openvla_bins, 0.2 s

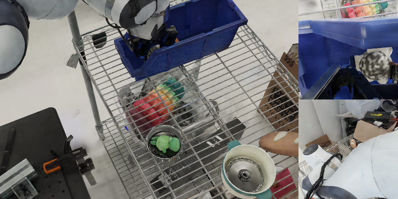R 13 -127 1105, 3 53 84, 94 -30 16, 49. Camera 904, 0 -53 -85

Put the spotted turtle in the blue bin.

126 131 129 126 127 128 32
